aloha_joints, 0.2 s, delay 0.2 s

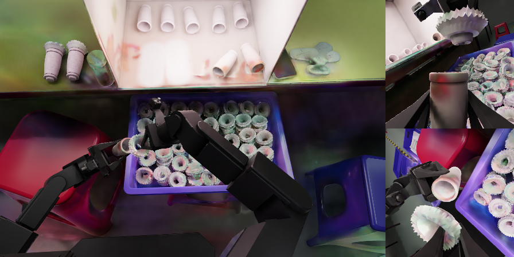R joints -42 35 52 -100 -92 -23 69, 407 -77 2, -5 66 -75, 34 -69 -63, 18. L joints 14 -18 -32 78 -10 -27 31, 426 4 -61, 44 -89 12, -79 -45 -42, 46. Camera 107 -176 750, 42 -5 -91, -5 -100 3
[0.249, -0.308, -0.564, 1.361, -0.183, -0.464, 0.548, 0.46, -0.728, 0.618, 0.916, -1.749, -1.606, -0.404, 1.207, 0.18]

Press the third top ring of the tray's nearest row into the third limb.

[0.249, -0.308, -0.564, 1.361, -0.183, -0.464, 0.548, 0.01, -0.736, 0.573, 0.908, -1.701, -1.602, -0.385, 1.179, 0.00]
